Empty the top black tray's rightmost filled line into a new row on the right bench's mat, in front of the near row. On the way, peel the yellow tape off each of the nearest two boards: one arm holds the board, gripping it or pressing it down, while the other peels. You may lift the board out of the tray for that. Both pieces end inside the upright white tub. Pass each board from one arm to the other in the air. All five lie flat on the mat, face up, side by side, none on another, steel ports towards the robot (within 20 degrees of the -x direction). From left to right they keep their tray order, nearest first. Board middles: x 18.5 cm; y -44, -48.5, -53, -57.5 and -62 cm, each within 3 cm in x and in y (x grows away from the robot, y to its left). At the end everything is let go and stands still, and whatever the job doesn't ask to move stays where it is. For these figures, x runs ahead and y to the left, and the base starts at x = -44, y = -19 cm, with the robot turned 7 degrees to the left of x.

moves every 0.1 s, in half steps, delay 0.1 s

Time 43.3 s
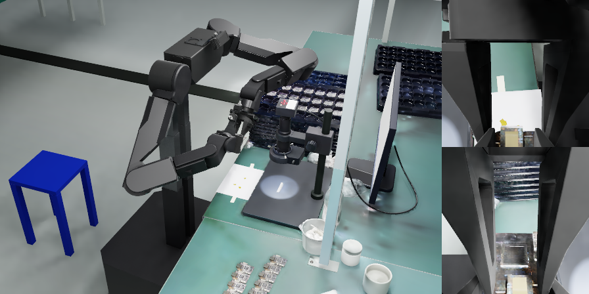C534 R516772659540546580589500455037e431766588 L515769656470574440410500544023e587722735

L500500500500500500494
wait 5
L502496504
L503494505
L509490514496500502500
L510486522493500503500
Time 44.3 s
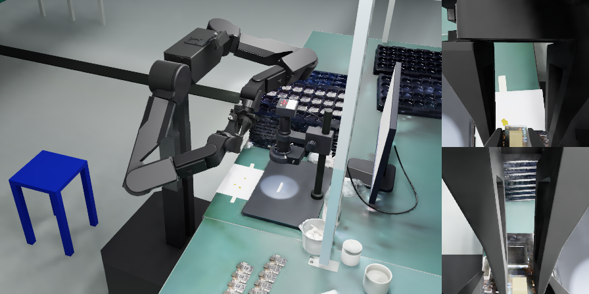C534 R516772659539546580590500456037e431766588 L516769657470574439410500544015e587722737

L516492532480498510500
L511498537469500515500
L513518545473498518500
L509526542475498517500
L505530524484498512540
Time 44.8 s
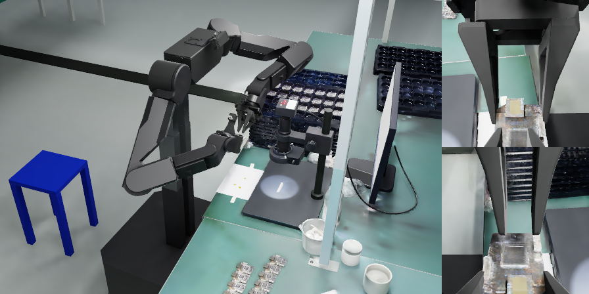C534 R516772659540546580590500455037e430766588 L518765663463552424411502545015e586724756

L508538512495496507540
L497536495499500503531
L492538488503500501511
L489532487
L487524491
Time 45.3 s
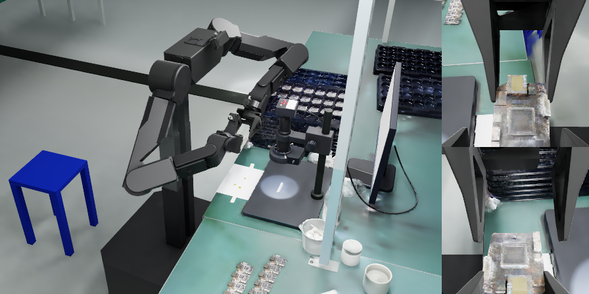C534 R516772659539546580590500456037e431766588 L519772664462546420410501543058e583729762

L494516496
L495510498
L493508499500502500460
L491506500500502500460
L491506500500502500460
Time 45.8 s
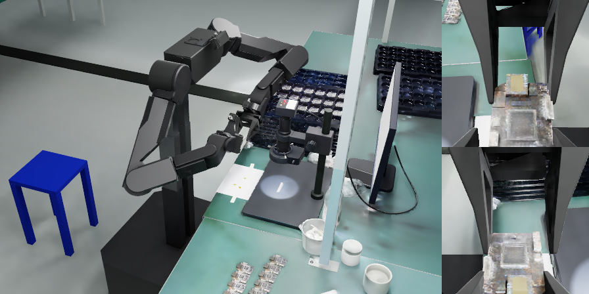C534 R516772659540546580590500455037e431766588 L519773663462546420410501543041e583730760

L496506500500502500465
L497506499500502500465
L497506499500500500465
L499504498
L497504499
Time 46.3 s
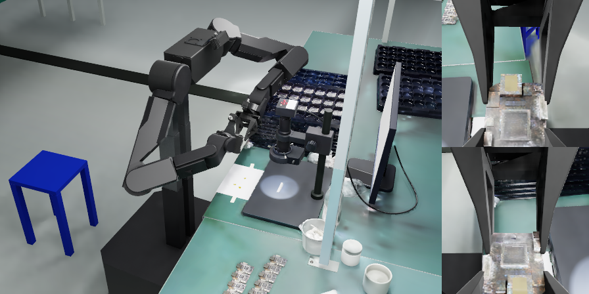C534 R516773659539546579590500455037e431766588 L518774663462546420410500544035e583731760

hold
hold
R500500500502500499514
R501498502502500499514
R501500502499500498513
R502502499
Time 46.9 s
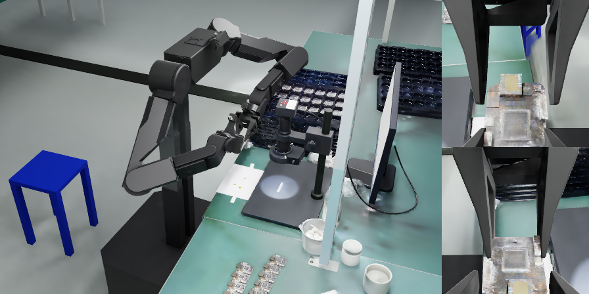C534 R516772659539545580590500456047e430766588 L518774663462546420410501544035e583731759

hold
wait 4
R499492498
R499486498
R500470496496500502500
R501458493493500503500
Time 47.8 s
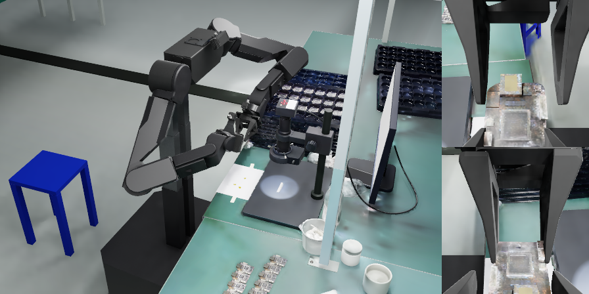C534 R515771660539546580590501456049e431765588 L518774663462546420410501544035e583731759

R504452489484498503500
R503456492478498506500
R503474501481496502463
R503490505489496501463
R503510505495498503476
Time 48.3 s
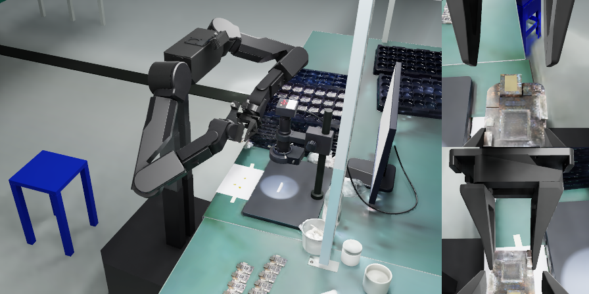C534 R516763658536557573590500456026e439761582 L518774663462546420410501544035e583731759

R506514504
R508514503
R506512504
R504510500
R505508497
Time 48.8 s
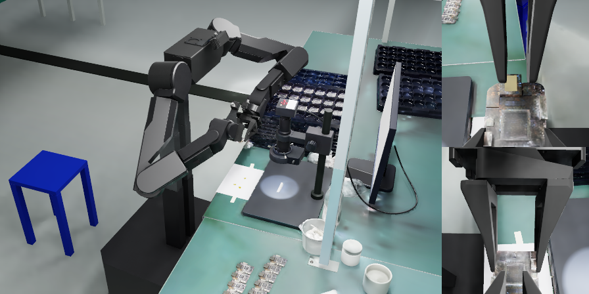C534 R516765660536559572590499457011e440762582 L518774663462546420410501544035e583731759

R505508496
R505508496
R505508496
R506508495
R505506496
R503504496
hold
